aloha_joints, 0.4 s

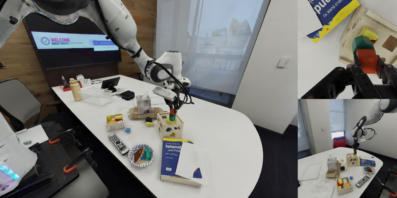R joints -18 43 -4 -95 8 147 -18, 673 -264 224, 15 -3 -99, 18 98 0, 29. Camera 114 -529 591, 70 57 -43, 63 -77 -1
[-0.312, 0.757, -0.076, -1.650, 0.148, 2.562, -0.320, 0.33]

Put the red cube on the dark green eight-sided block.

[-0.311, 0.751, -0.077, -1.660, 0.147, 2.560, -0.319, 0.00]
